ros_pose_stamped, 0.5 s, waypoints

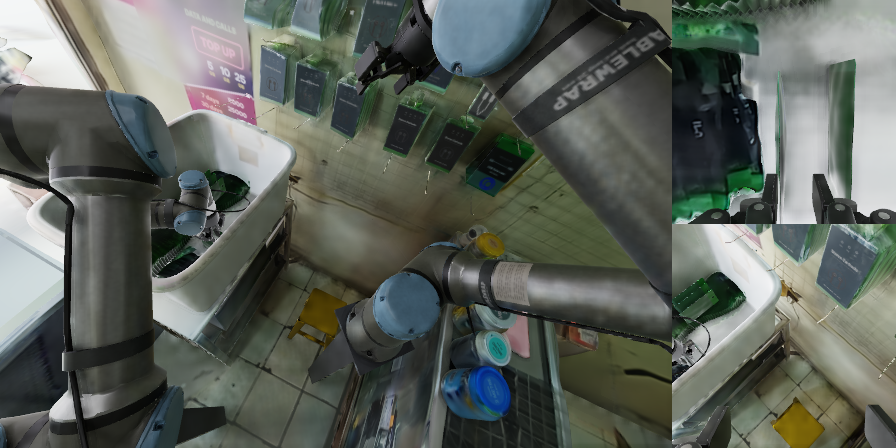R 370 -353 435, 48 3 -88, 2 -100 -2, 88. L 561 58 -241, -1 0 -100, 68 -74 0, 26. Camera -59 -40 663, 49 -36 -80, -37 -91 19
right_pose: {position: {x: 0.3695, y: -0.3528, z: 0.4353}, orientation: {x: -0.969, y: -0.010, z: -0.247, w: 0.011}}
right_gripper: {position: 0.0876}
left_pose: {position: {x: 0.5611, y: 0.0576, z: -0.2411}, orientation: {x: 0.931, y: 0.364, z: -0.003, w: 0.000}}
left_gripper: {position: 0.0261}

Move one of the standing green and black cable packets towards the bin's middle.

left_pose: {position: {x: 0.5524, y: 0.0643, z: -0.2481}, orientation: {x: 0.932, y: 0.364, z: -0.004, w: -0.001}}
left_gripper: {position: 0.0265}
